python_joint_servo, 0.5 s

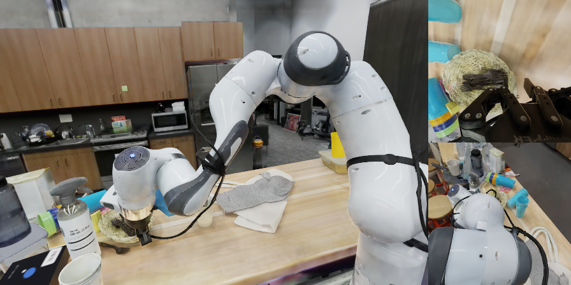R joints 15 26 51 -119 -65 137 3, 555 -327 45, 13 -43 -89, -24 86 -45, 39. Camera 444 220 470, -26 -93 -27, -95 29 -8
arm.servo_j([0.264, 0.449, 0.896, -2.069, -1.131, 2.393, 0.058])
arm.gripper.move(0.039)

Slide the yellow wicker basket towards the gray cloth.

arm.servo_j([0.264, 0.445, 0.895, -2.074, -1.131, 2.393, 0.058])
arm.gripper.move(0.000)
